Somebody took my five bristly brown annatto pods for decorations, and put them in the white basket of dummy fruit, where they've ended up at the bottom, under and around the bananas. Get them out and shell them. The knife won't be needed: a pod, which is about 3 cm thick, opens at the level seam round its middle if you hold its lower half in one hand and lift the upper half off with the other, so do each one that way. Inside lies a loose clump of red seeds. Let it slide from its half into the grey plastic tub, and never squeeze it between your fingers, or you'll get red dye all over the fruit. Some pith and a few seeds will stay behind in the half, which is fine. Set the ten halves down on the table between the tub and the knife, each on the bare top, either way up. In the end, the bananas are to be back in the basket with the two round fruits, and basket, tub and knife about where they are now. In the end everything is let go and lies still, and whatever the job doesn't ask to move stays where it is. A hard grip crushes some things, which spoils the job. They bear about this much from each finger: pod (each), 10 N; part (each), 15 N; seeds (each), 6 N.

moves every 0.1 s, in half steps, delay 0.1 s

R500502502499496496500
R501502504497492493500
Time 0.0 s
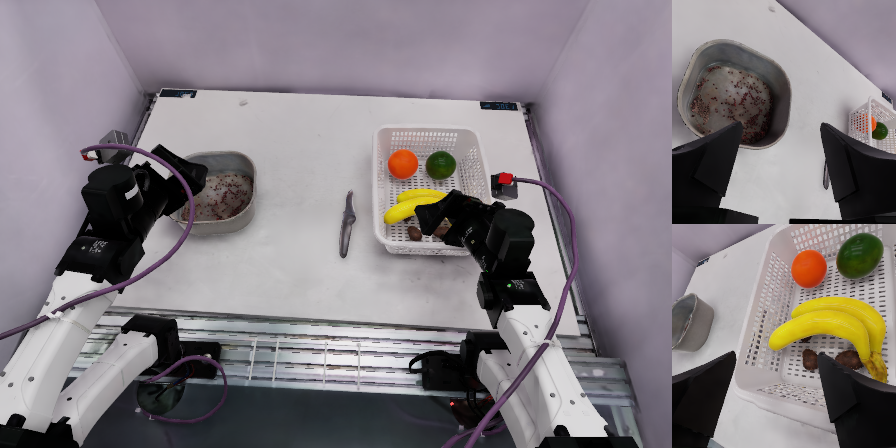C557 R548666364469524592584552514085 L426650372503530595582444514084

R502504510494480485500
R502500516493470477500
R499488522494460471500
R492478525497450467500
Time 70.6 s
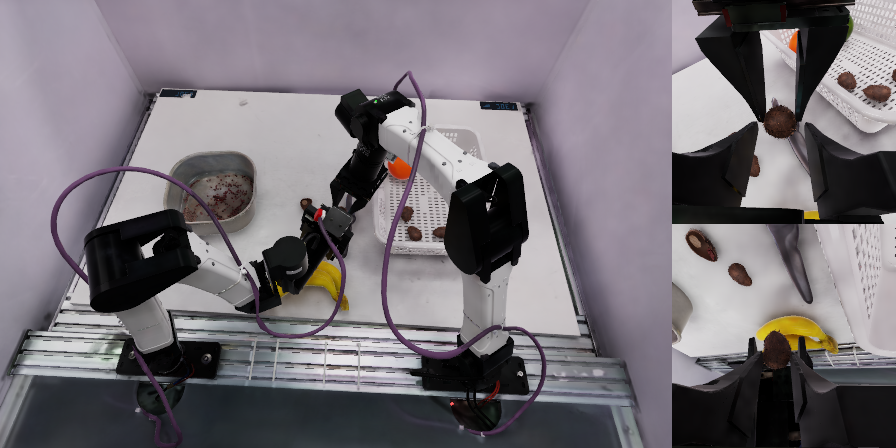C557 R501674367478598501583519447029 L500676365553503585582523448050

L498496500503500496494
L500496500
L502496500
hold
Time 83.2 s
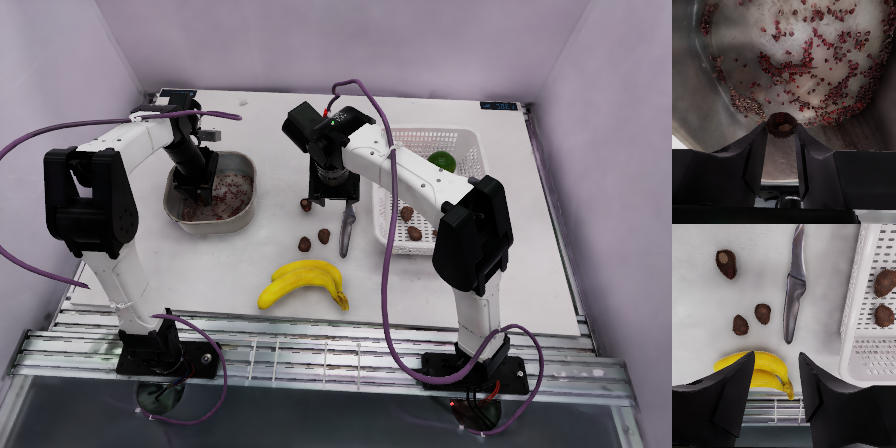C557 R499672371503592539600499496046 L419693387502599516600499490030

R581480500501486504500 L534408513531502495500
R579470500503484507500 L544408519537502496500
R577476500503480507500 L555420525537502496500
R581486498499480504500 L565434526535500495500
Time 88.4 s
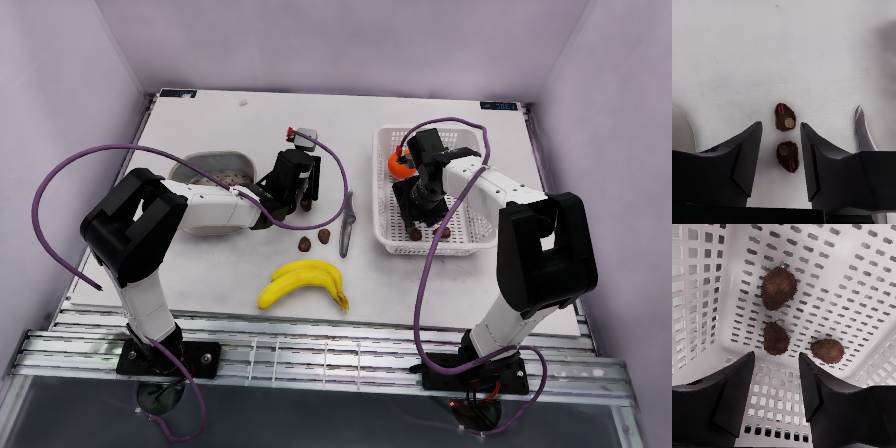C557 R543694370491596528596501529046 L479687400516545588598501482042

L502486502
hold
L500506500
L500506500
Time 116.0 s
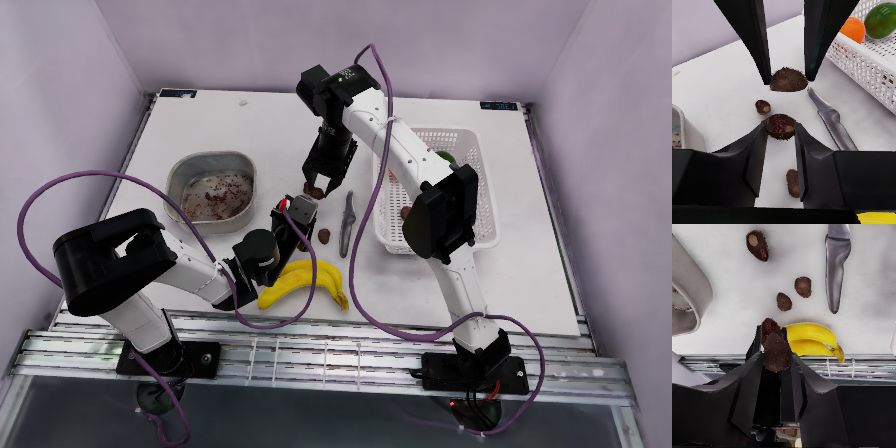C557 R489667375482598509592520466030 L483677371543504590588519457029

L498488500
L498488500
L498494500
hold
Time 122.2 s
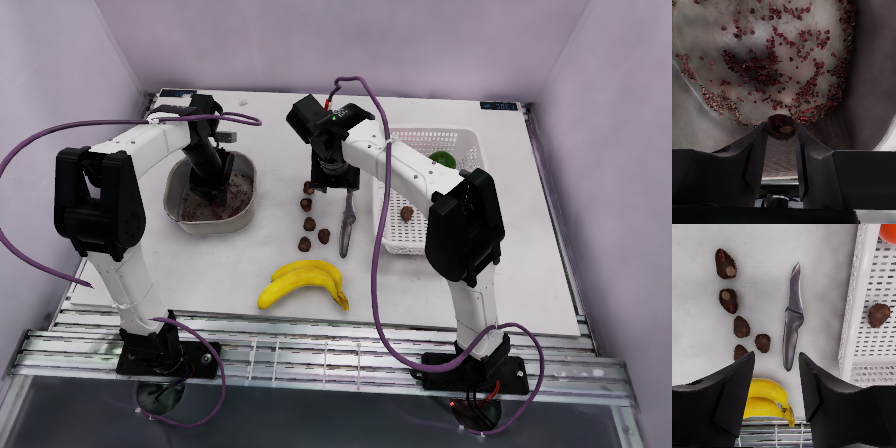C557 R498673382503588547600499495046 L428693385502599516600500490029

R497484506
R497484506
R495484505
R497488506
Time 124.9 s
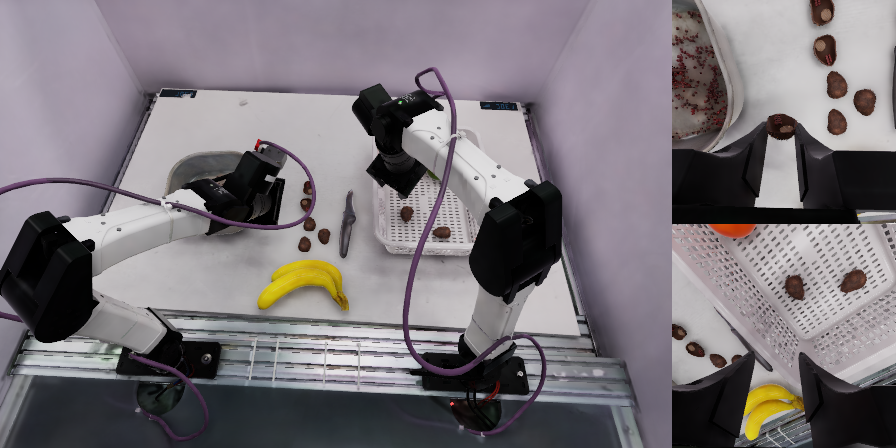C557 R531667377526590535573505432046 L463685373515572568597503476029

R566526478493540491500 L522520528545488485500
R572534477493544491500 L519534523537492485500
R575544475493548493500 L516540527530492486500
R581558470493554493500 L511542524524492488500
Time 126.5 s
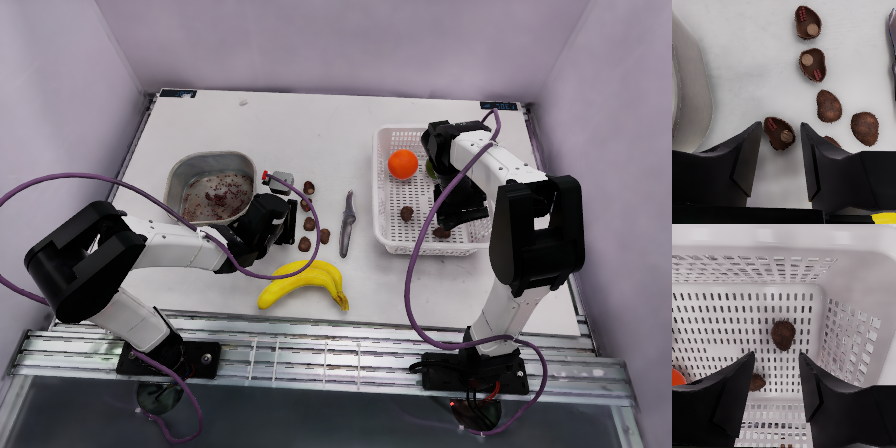C557 R562689370541591501494504400046 L468694375519552583598499479043

R502538484488508498500 L475460476514492500500
R503538480488506498500 L475474480512492502500
R503536480488506498500 L478480486510492502500
R503532482488504498500 L480482487510494502500
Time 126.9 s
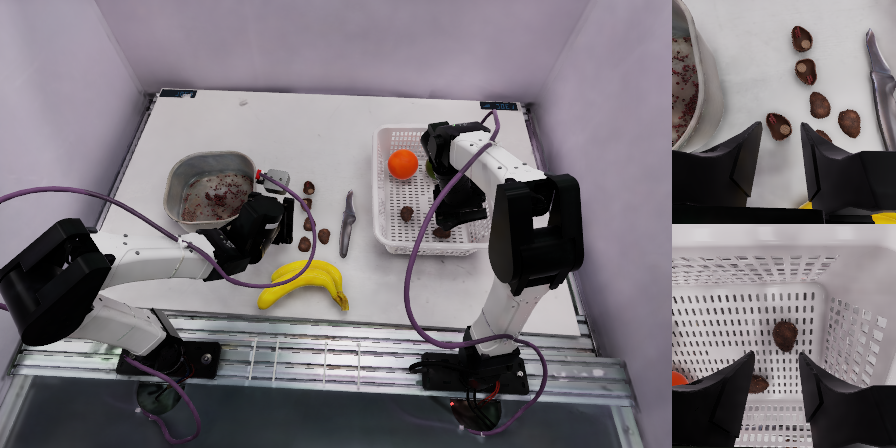C557 R562691370541591500492504400046 L467689372519548586598499479043

R502520488492502499500 L481482489508494501500
R501508494 L482480487510494500500
R501502496 L484478487510494500500
L484478487510494500500
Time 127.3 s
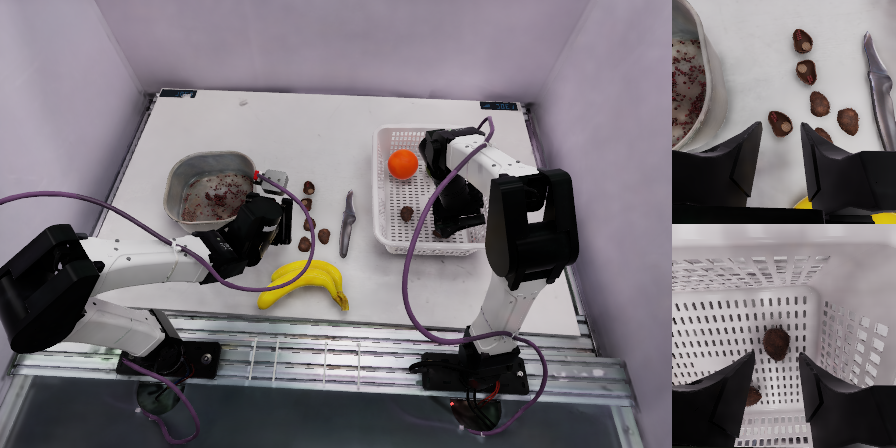C557 R562694368541591495490499400046 L466687371518546587598500479043

L483484489508494499500
L483490493508494499500
L483496495506494501500
L484498496506496501500
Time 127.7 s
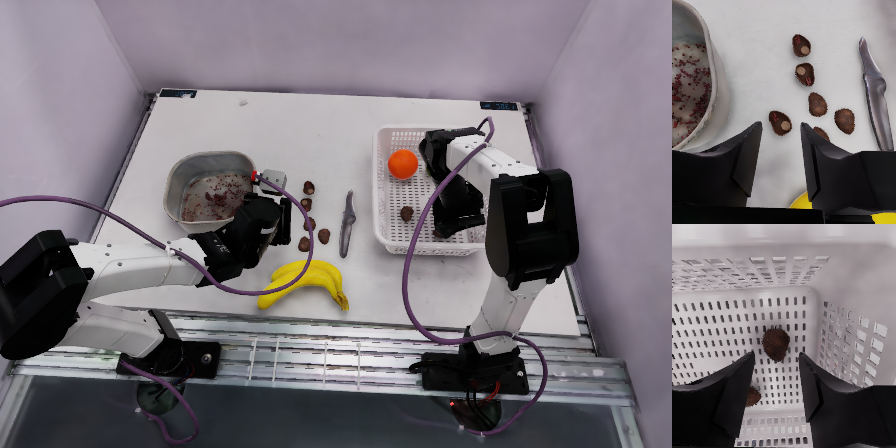C557 R562694368541591495490499400046 L466685370518544588598500480043

L486496496506496499500
L486496496506496499500
L490494498506496499500
L498490502507498497500
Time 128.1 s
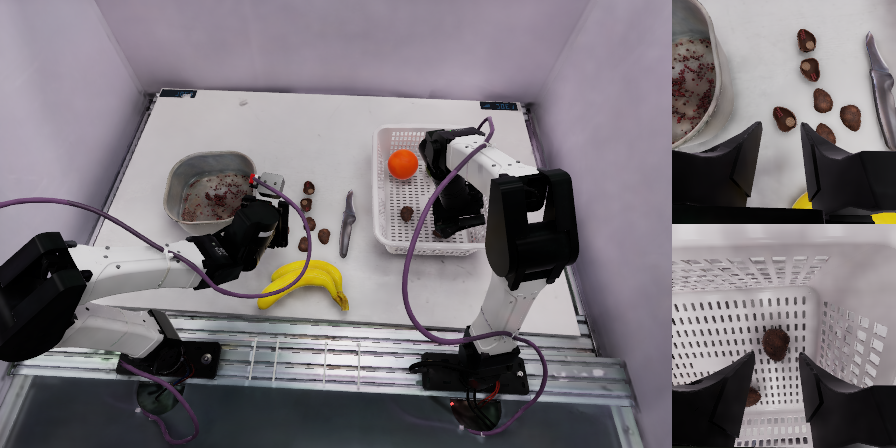C557 R562694368541591495490499400046 L464686369517544588598501481043

L501490504
L502494502
L502496502
hold
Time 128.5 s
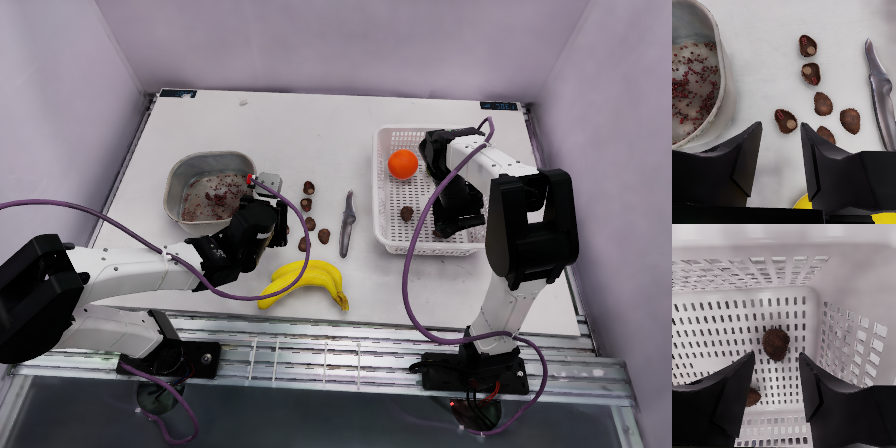C557 R562694368541591495490499400046 L464684370517542589598500482043

hold
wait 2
R502502500
R502506500500502500500
R504510503500504500495
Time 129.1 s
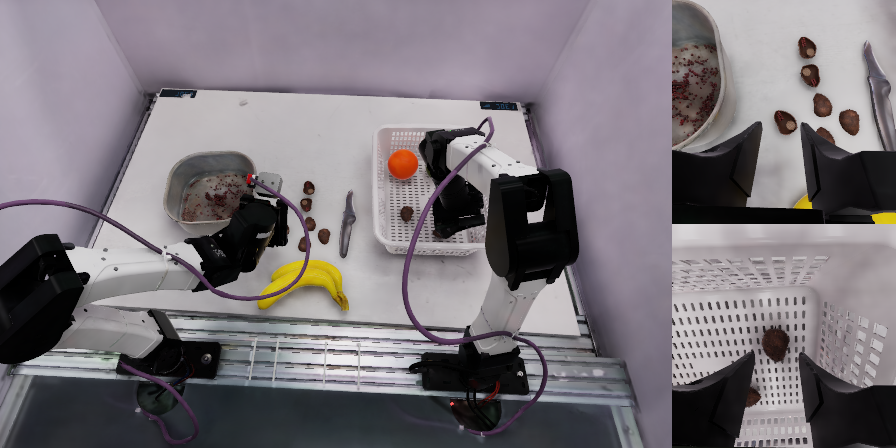C557 R562694367541591495490499400046 L464684370517541589598500481043

R503514505502504500495
R503516505502504500494
R504520503
R503520507
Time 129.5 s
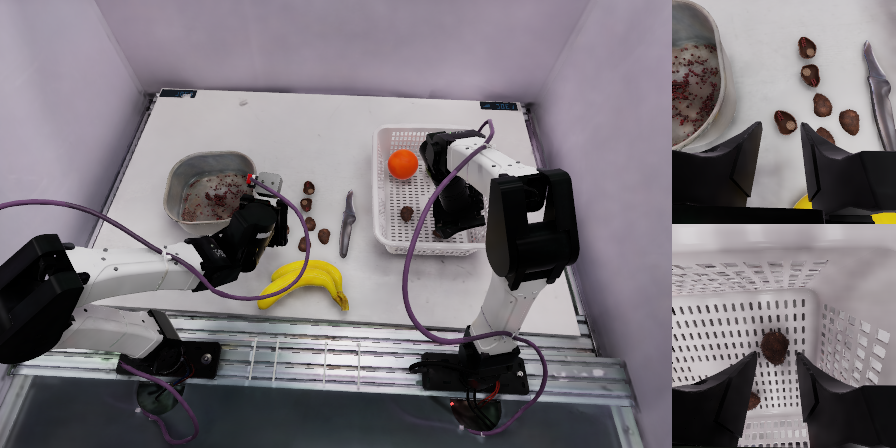C557 R563696367541591495490499401041 L464684370517541589598500481043

R501520506
R501518506
R499516504
R502514502
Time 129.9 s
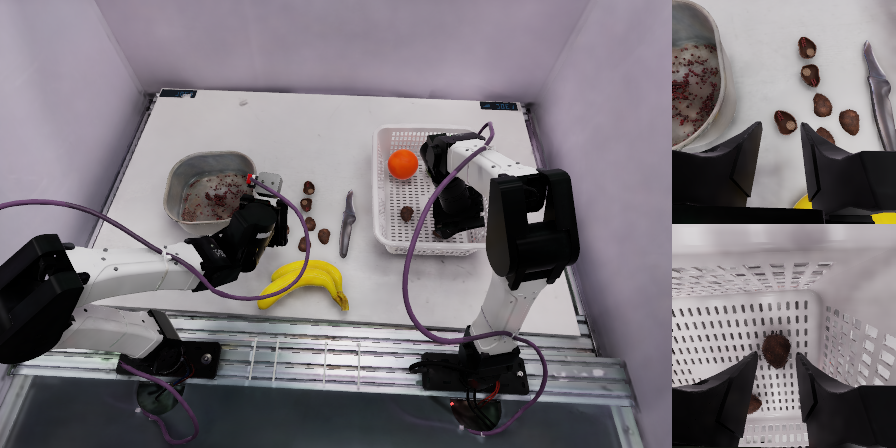C557 R563697368541591496489501401040 L464684370517541589598500481043

R500512500
R502512500
R502512500
R500510500
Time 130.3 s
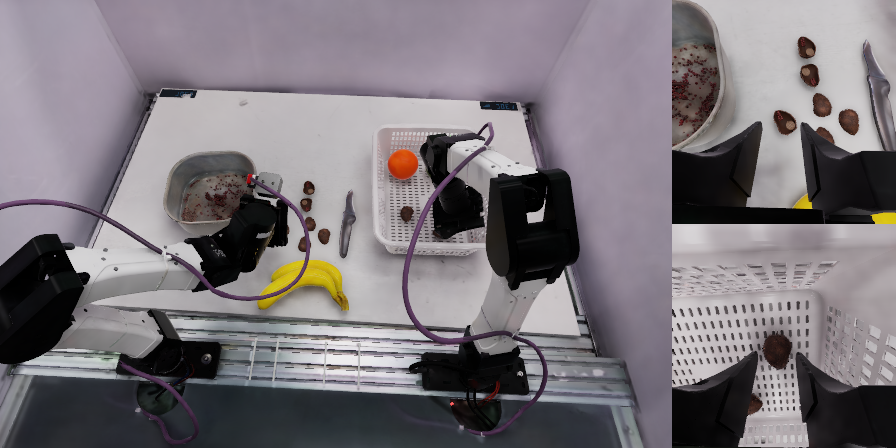C557 R563697368541591496489501401040 L464684370517542589598500481043

R500508500
hold
hold
hold
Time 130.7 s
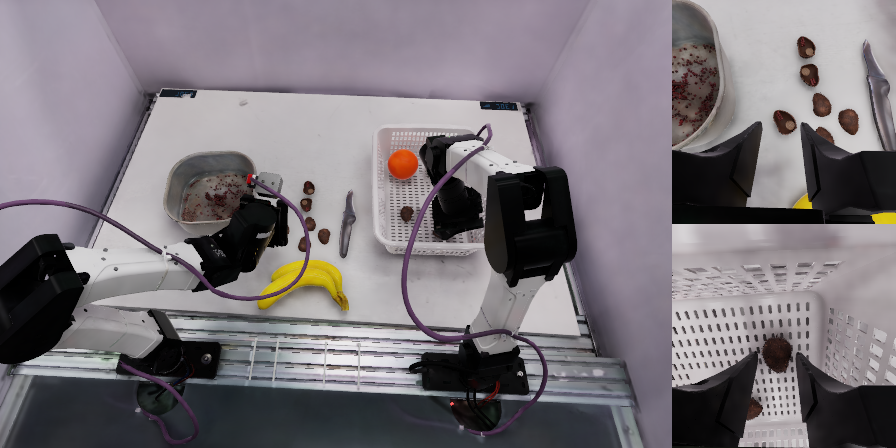C557 R563698368541591495488500401040 L465684370517542589598500481043

hold
R500500500498500500491
R500500500498500500491
R500500500498500500488
R500496500500500500494
R500494500500500500495
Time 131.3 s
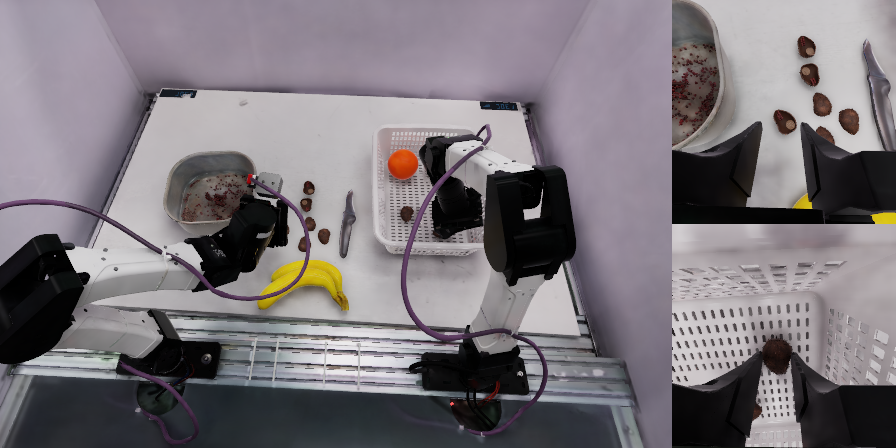C557 R563699368541591494488499401030 L464684370517542589598500481043

R500496500
R500494500
R500496500500500500506
R500496500
R500496500
R500496500
R500496502
R500496502
R499496504
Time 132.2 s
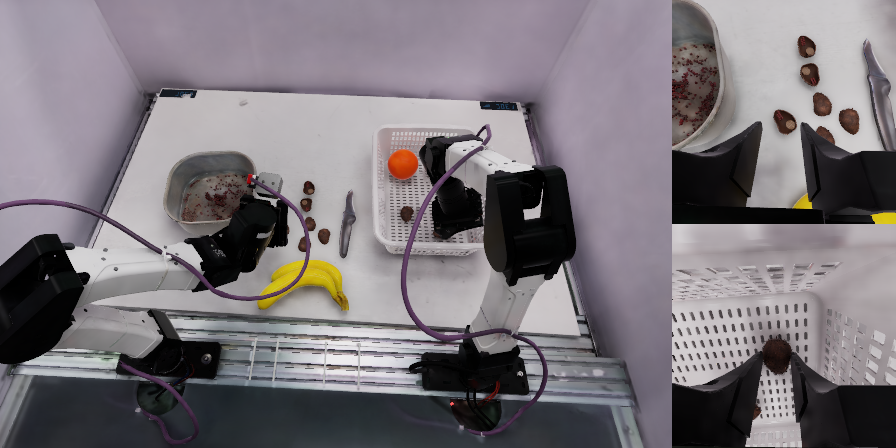C557 R563699368541591494488499401030 L464684370517542589598500481043

R499496504
R499496504
hold
hold
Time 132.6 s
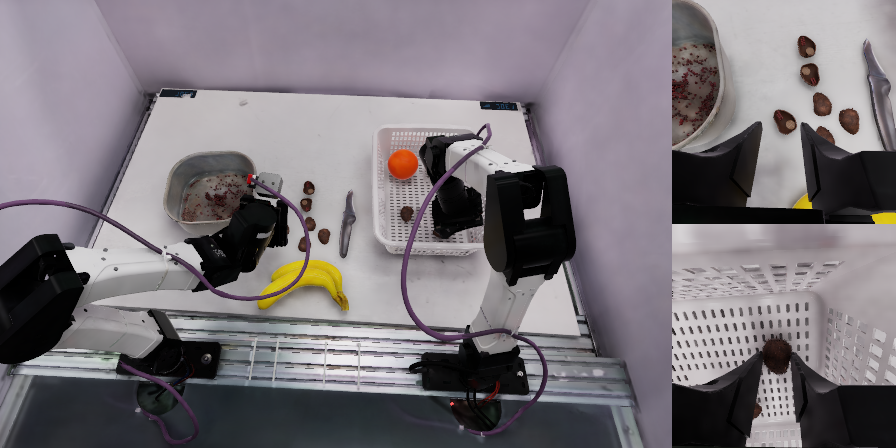C557 R563698368541591494488499401030 L464684370517542589598500481043

hold
R498490500
R498480500
R492454501501490504500
R486430500501482508500
R476410498500472514500
R470400495499462518500
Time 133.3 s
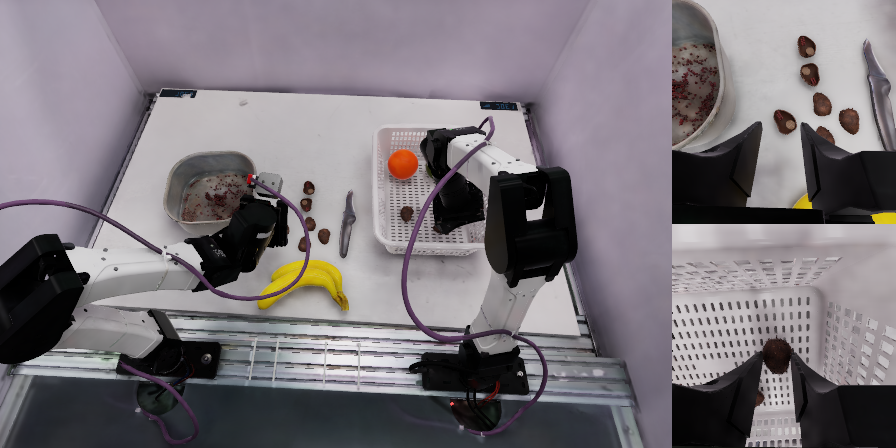C557 R562693369540592496491500400030 L464684370517542589598500481043

R474422488496464516500
R464432482493460517500
R454436481491456519500
R458448485493462517500
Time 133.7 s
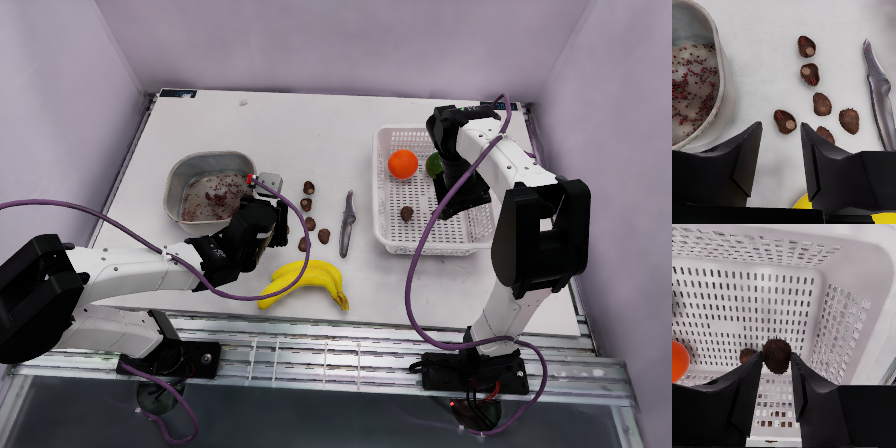C557 R558679370531595502507500400030 L464684370517542589598500481043

R443446489495458517500
R429448487495456519500 L500498500
R433456490497460518500 L502498498
R425460490497458518500 L513490496506504501500
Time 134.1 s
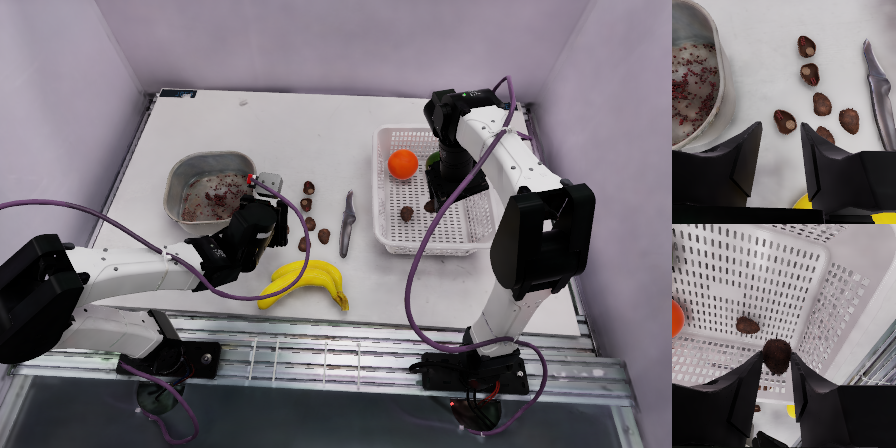C557 R550671370522597507524501403030 L464684370517542589598500481043

R419466488495456519500 L524482491510508502500
R429472489495460517500 L524480491512508502500
R418482493495458517500 L538464490520514501507
R414496493493456519500 L549450487530518501507
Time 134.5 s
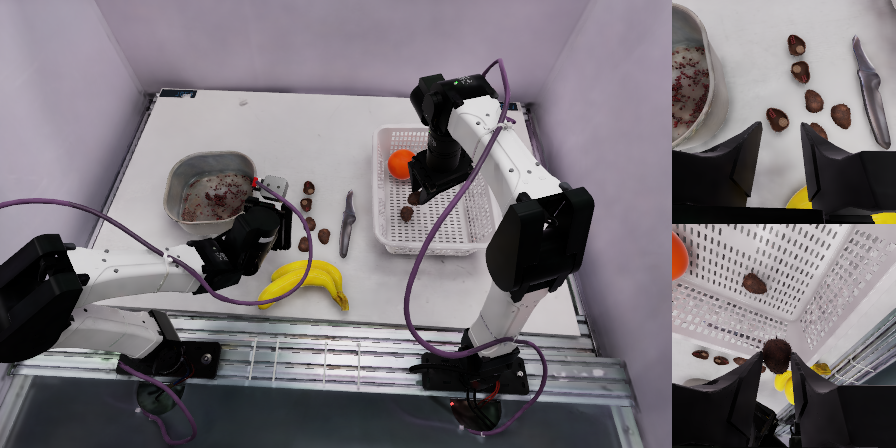C557 R541664370512599510539505408030 L468683368522540589597502476044

R422504496494462515500 L546450489528516500505
R413506497495460517500 L553446484533518499500
R409506498497458520500 L555444482536518500500
R417506499497462518500 L549452481533518499500
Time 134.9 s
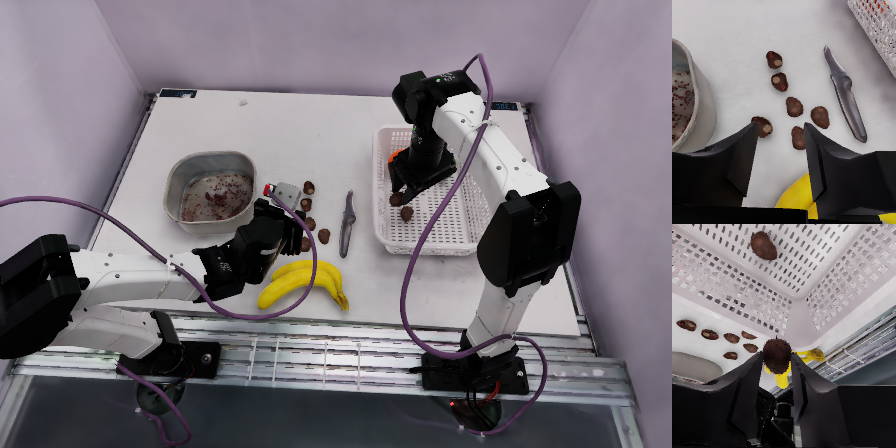C557 R530664369503600509553505416030 L476678364532529590593507464049

R409514500499458520500 L553460472535520499500
R405522502499456522500 L556460464537520498500
R418522506501462520500 L547464469533516497500
R415528511503462521500 L549466471531516497500
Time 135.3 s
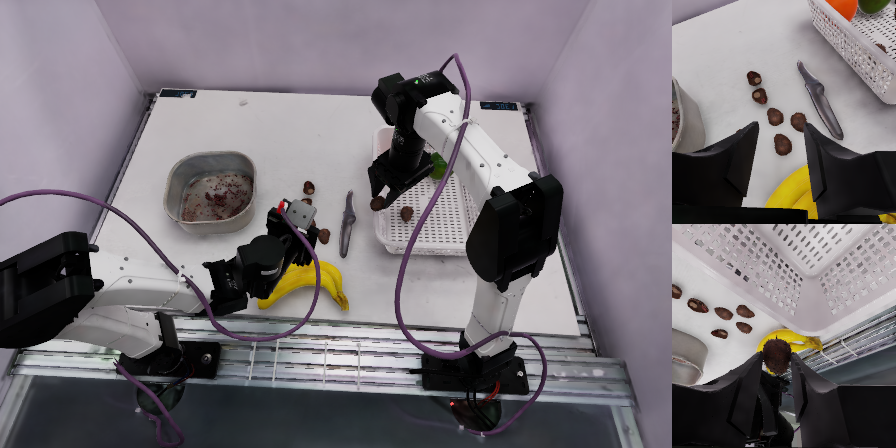C557 R519666367495600504566506426030 L485676357545518588587515453049

R421532514505464521500 L539462484529512494500
R423532514507464521500 L537466485527510494500
R433528514507470519500 L531472484521510493500
R440526511505472517500 L525476498517506493500
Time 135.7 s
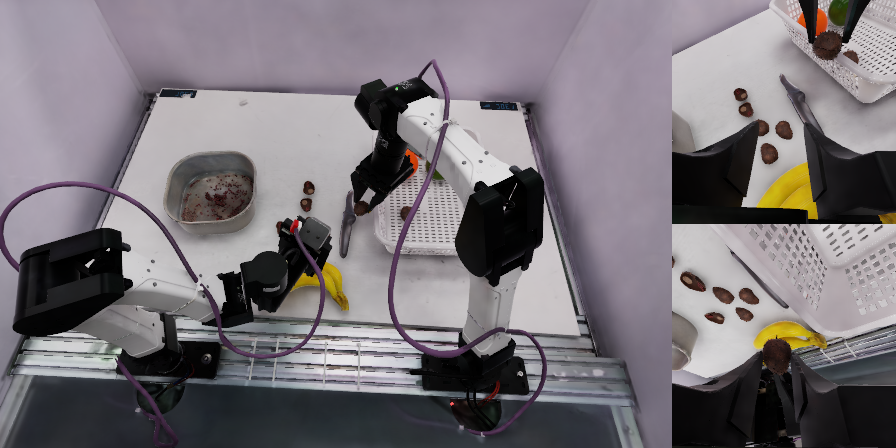C557 R512669367489599503574510433030 L490674355550510586584520449049

R448526508504476515500 L519478509513502492500
R450530507504478513500 L521486511509502493500
R454528507504480513500 L520486513507502495500
R457524505504480513500 L523480512507504493500
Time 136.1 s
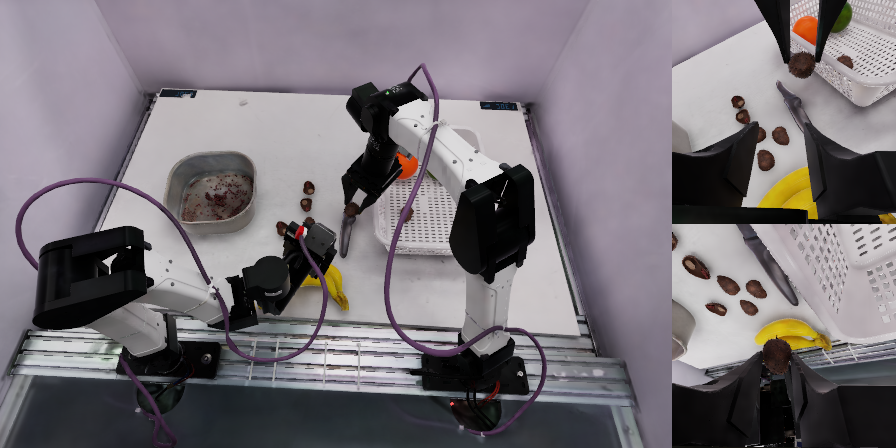C557 R508671368484599502578514439030 L492675355551506586583523449049

R465524505502484510500 L521476511507504491500
R469524503503486509500 L522476516505504491500
R471522502503486507500 L524476518505502491500
R471522502503486507500 L525478520505502491500
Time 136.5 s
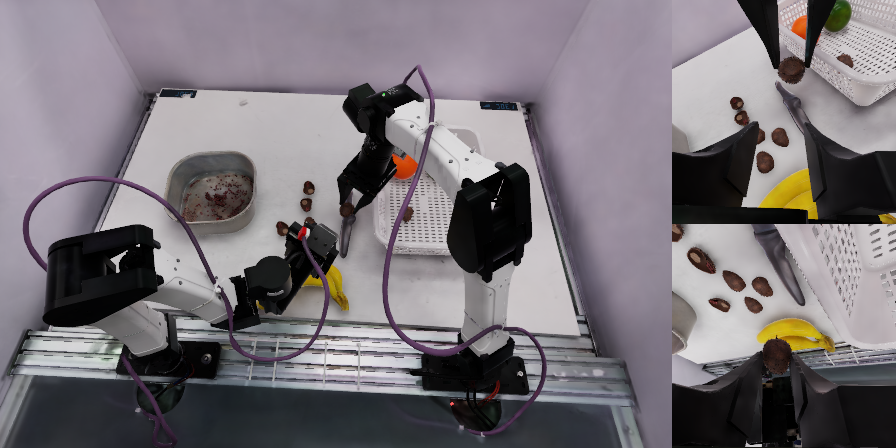C557 R505672369481598503580517442030 L493675356552506585582524448049

R474522500501488506500 L522478516505502491500
R476522500501490506500 L518478513505504491500
R478520501501490506500 L515474508505504491500
R480520501501490504500 L515474508503502490500
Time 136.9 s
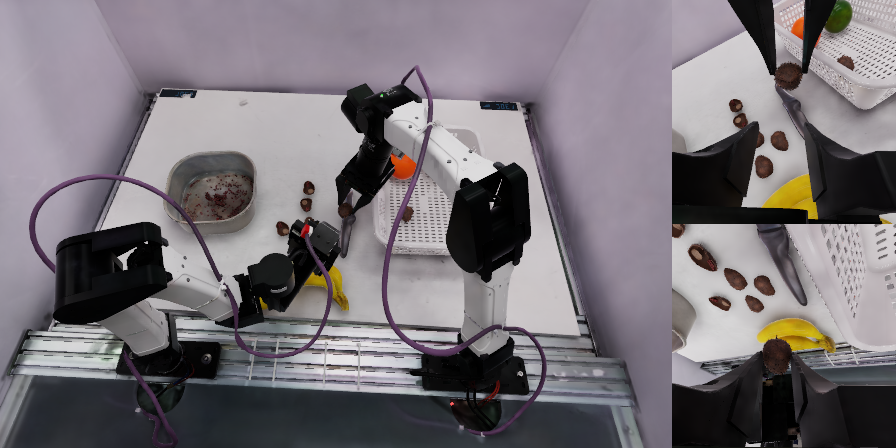C557 R505672368480598502581517444030 L494676357552505585582524448049

R480520501501490504500 L515476506503502492500
R480520501501492504500 L515478506503502492500
R482518499501492504500 L513480506503502492500
R488514498 L507488505
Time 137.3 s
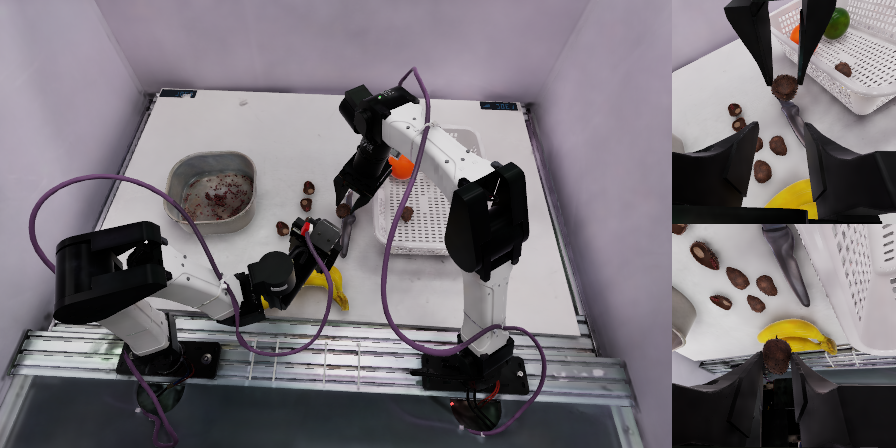C557 R503674369479598502582519446030 L495674357553503585583522448049

R494506501 L504494503
hold
hold
hold
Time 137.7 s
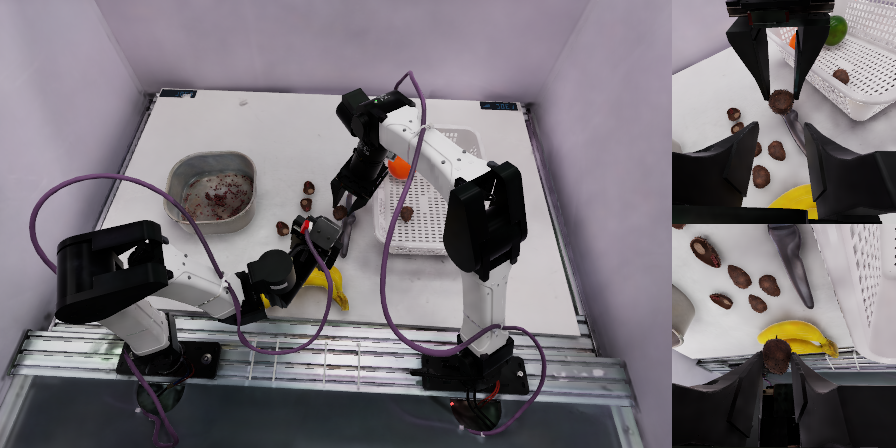C557 R502675369478597502583520448030 L496673358553502585583521448049

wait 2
L501504504
L505504509
L511508520
L514508526
L513506522
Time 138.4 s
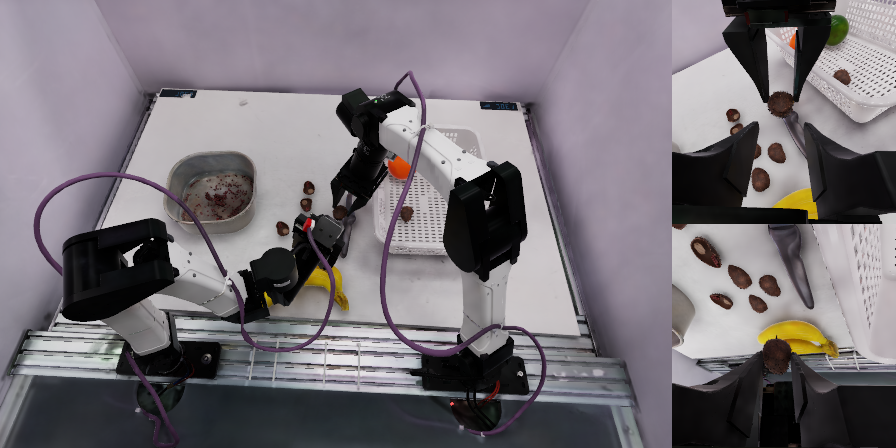C557 R502675369478597502583520448030 L497674360553502585583521448049

L511506520500502500495
L512502514500502498495
L512502516500502498494
L510504514500502500495
